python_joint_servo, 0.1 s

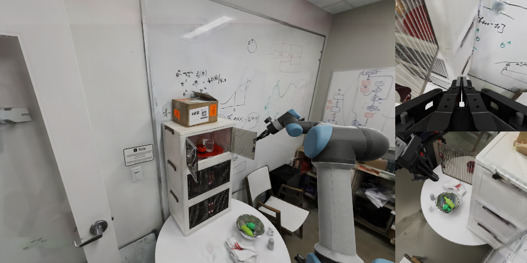R joints -223 -61 69 -117 -49 -62, 750 -298 699, 63 31 -71, 44 -90 0, 2. Camera 33 616 1107, 83 -47 -31, -50 -87 -1
arm.servo_j([-3.895, -1.060, 1.198, -2.040, -0.854, -1.085])
arm.gripper.move(0.002)

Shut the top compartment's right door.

arm.servo_j([-3.823, -1.062, 1.046, -1.914, -0.856, -1.049])
arm.gripper.move(0.000)
